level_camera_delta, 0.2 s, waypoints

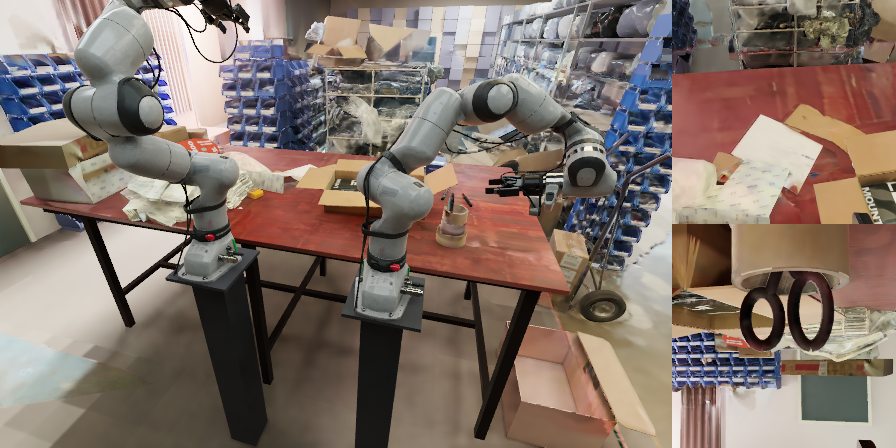R 538 457 1111, -86 23 46, -48 -2 -88, 89. L -340 -23 1326, 26 61 75, 95 0 -33, 89. Camera 703, 0 48 88, 100 0 0

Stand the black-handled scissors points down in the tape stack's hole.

R500506492495495503501 L500500500500500500501
